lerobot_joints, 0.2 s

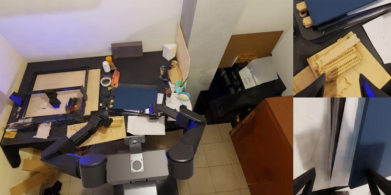R joints -51 30 72 -84 -32 31 70, 472 -127 63, 31 -1 -95, 95 -7 31, 73. L joints 36 -53 -58 111 58 15 -55, 415 210 135, 44 -30 -85, -57 -82 0, 49. Camera -161 -49 1335, 52 -3 -85, -9 -100 -3
{"right_j1.pos": -50.9, "right_j2.pos": 30.0, "right_j3.pos": 71.8, "right_j4.pos": -83.7, "right_j5.pos": -32.1, "right_j6.pos": 30.7, "right_j7.pos": 69.9, "right_grip.pos": 73, "left_j1.pos": 35.9, "left_j2.pos": -52.9, "left_j3.pos": -58.1, "left_j4.pos": 111.1, "left_j5.pos": 57.6, "left_j6.pos": 15.1, "left_j7.pos": -55.3, "left_grip.pos": 49}

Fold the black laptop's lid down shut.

{"right_j1.pos": -51.1, "right_j2.pos": 29.2, "right_j3.pos": 73.4, "right_j4.pos": -81.6, "right_j5.pos": -32.2, "right_j6.pos": 31.8, "right_j7.pos": 69.0, "right_grip.pos": 72, "left_j1.pos": 35.9, "left_j2.pos": -52.9, "left_j3.pos": -58.1, "left_j4.pos": 111.1, "left_j5.pos": 57.6, "left_j6.pos": 15.1, "left_j7.pos": -55.3, "left_grip.pos": 50}
